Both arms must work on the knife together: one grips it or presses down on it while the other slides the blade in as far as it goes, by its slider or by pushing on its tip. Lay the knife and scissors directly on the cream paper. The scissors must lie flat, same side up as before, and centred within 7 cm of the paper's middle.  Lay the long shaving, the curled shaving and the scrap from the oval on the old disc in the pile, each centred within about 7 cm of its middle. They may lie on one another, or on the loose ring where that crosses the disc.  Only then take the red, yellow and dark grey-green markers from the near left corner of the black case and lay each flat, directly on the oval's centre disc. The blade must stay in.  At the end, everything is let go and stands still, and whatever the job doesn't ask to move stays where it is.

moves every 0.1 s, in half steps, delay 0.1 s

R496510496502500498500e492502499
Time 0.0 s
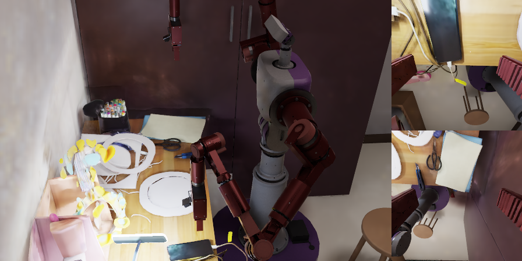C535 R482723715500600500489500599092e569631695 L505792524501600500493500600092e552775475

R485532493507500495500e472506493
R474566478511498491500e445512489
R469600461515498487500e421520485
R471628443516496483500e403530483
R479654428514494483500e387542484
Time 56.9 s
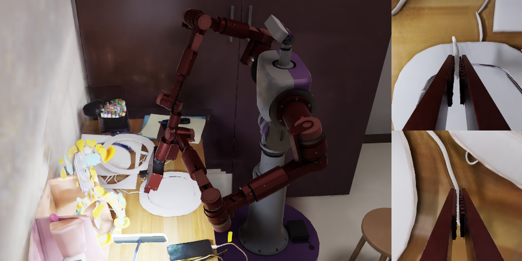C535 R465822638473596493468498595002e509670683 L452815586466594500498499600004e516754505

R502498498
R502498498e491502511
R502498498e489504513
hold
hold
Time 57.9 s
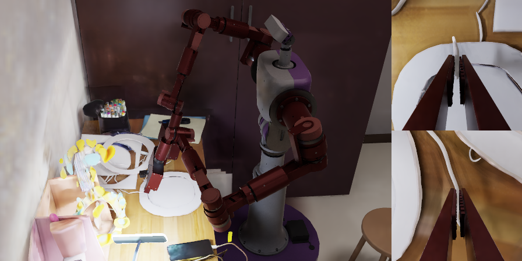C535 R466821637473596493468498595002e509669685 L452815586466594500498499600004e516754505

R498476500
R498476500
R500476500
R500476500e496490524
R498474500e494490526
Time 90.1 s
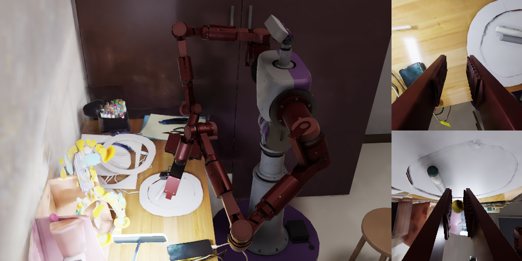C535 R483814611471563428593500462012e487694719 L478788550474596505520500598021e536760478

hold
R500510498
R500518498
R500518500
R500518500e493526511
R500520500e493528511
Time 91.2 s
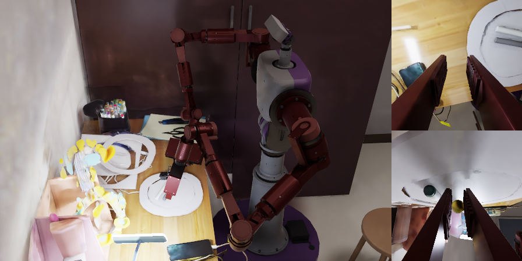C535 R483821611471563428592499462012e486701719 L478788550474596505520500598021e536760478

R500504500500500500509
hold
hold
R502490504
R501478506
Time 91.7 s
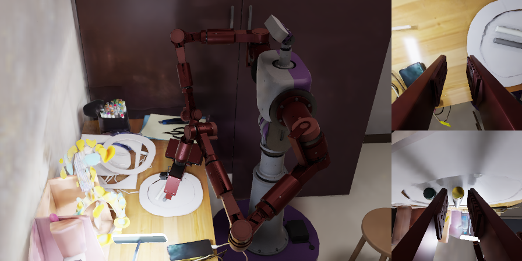C535 R483822611471563428592499462022e486702719 L478788550474596505520500598021e536760478

R503476506
R501476506
R501476506
R501476506
R500486504
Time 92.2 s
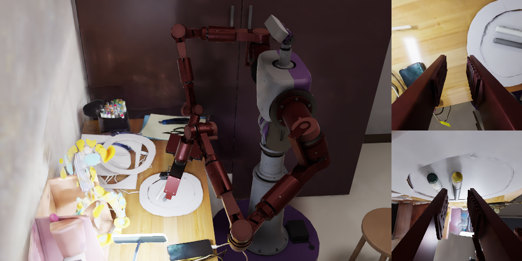C535 R484815612471562428593500462022e487697721 L478788550474596505520500598021e536760478

hold
hold
hold
R491502505503496506500e502496498
R468504519508486527500e505484488
R440502539513472551500e512468475
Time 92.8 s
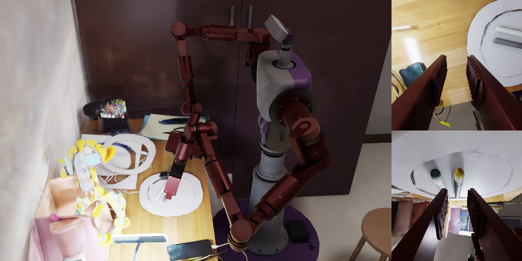C535 R483815614469562428593505465022e488694721 L478788550474596505520500598021e536760478

R417494555522458570500e519454466
R403482567528448585500e526444460
R401464575534438593500e532440455
R406454588539432594500e538436453
R415442595542428590500e542440454
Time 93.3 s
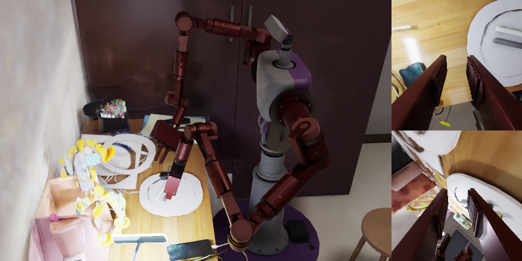C535 R460810631461553425567572517022e494681712 L478788550474596505520500598021e536760478

R429432594541428582500e542444458
R443436597542434570500e542450464
R460440587537444556500e537458469
R475452570529458539500e528470477
R484470543516476522500e517482488
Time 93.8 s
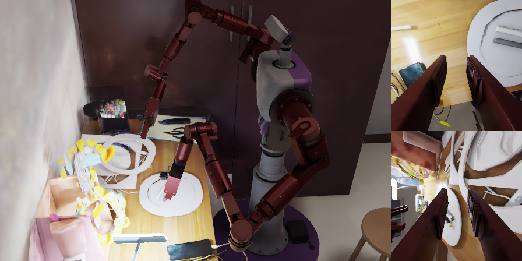C535 R444794655471558424487576563022e504668702 L478788550474596505520500598021e536760478

R492488517507492509500e506492497
hold
hold
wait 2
R491502507504494504500e498504498
R471504529514480517500e493514489
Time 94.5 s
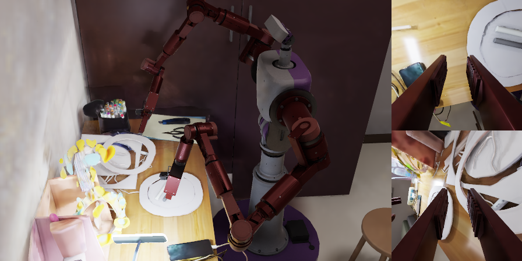C535 R442791659473560425476571566022e505667700 L478788550474596505520500598021e536760478

R449508555529460531500e490526477
R431506576543442538500e487538471
R428500586552430541500e487544467
R427490590559424540500e489546465
R434482580559424532500e491546467
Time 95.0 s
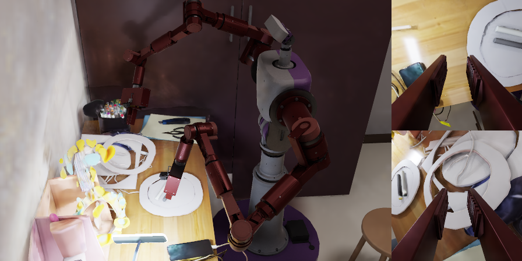C535 R426791677484578440426531559021e503675694 L478788550474596505520500598021e536760478

R441476569554430525500e493542471
R455476550543444516500e494534479
R476484524525468508500e497520488
R493496509510490503500e501506494
hold
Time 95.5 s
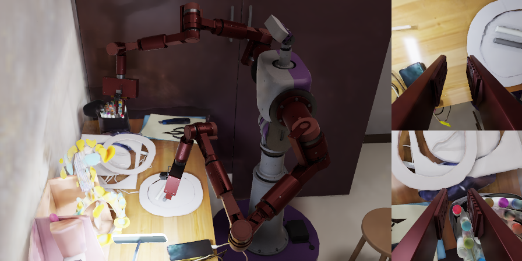C535 R415786690492594467402500521021e501683688 L478788550474596505520500598021e536760478

hold
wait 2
R501510506498498502500
R503520510
R505524511
R503524510500500502500e495496514
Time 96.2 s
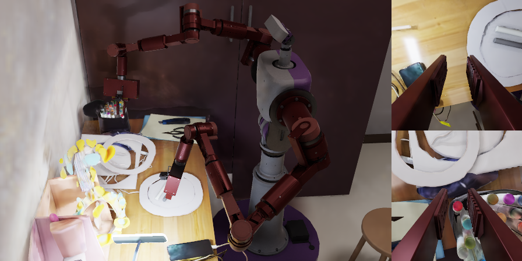C535 R416789692493594468402499520021e501684689 L478788550474596505520500598021e536760478

R501518508e497492516
R501510506
R500504504500500500478
R500502500500500500478
R500502500500500500488
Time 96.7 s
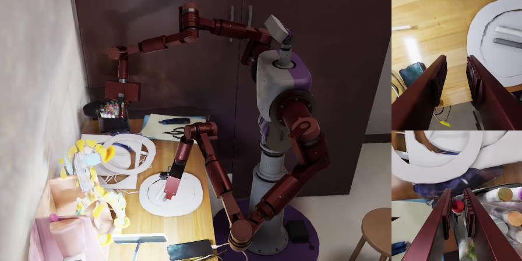C535 R416793694492594467402499520013e500683691 L478788550474596505520500598021e536760478

R500500500500500500488e499494508
R500500500500500500488e499494508
hold
R500490496
R499480492
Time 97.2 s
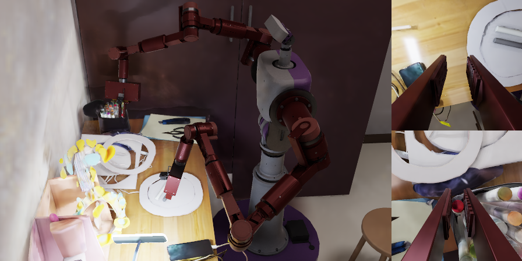C535 R416793694492594467402499520013e500682691 L478788550474596505520500598021e536760478

R499476490
R499476490
R497476490e505478511
R497476490e505478513
R497474488
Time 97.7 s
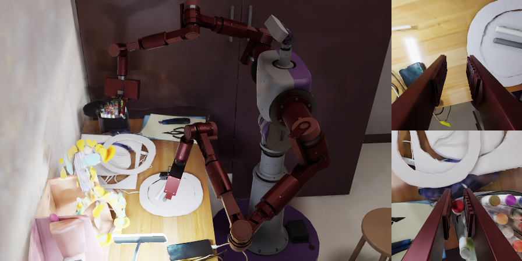C535 R416787691492594467402499520013e502679691 L478788550474596505520500598021e536760478

R499474490
R499474490
R497476490
R497476490
R499474490e507480513
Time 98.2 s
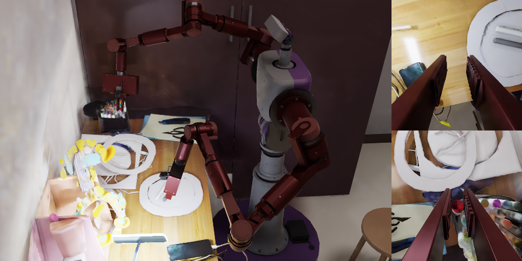C535 R416781689492594467402499521013e503676691 L478788550474596505520500598021e536760478

R499474490e507478515
R497474488
R497476490
R497476488
R497474490
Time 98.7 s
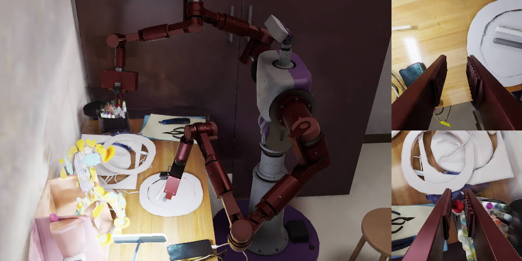C535 R415774686492594467402499521013e505673692 L478788550474596505520500598021e536760478

R497474490
R497474490
R499474490e505482514
R499476490e505480514
R497474492
